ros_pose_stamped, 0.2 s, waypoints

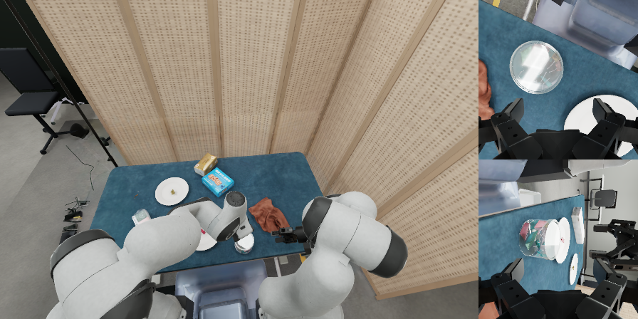R 280 -248 137, 4 93 -37, 2 37 93, 85. L 298 -53 160, 1 0 -100, -51 86 0, 85. Camera -57 -39 1108, 65 -4 -76, -2 -100 3
right_pose: {position: {x: 0.2805, y: -0.2476, z: 0.1365}, orientation: {x: 0.022, y: 0.828, z: 0.561, w: 0.010}}
right_gripper: {position: 0.0849}
left_pose: {position: {x: 0.2979, y: -0.0529, z: 0.1598}, orientation: {x: -0.264, y: 0.964, z: -0.001, w: 0.004}}
left_gripper: {position: 0.0849}

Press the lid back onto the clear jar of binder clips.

right_pose: {position: {x: 0.2805, y: -0.2476, z: 0.1366}, orientation: {x: 0.022, y: 0.828, z: 0.561, w: 0.011}}
right_gripper: {position: 0.0850}
left_pose: {position: {x: 0.2853, y: -0.0162, z: 0.1769}, orientation: {x: -0.261, y: 0.965, z: 0.000, w: -0.001}}
left_gripper: {position: 0.0848}
